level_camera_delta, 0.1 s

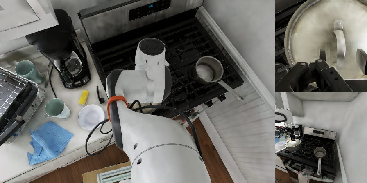R 47 708 258, 0 100 -2, -100 0 0, 49. Camera 894, 2 94 35, 100 -2 0

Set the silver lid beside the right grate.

R500512502502499500501
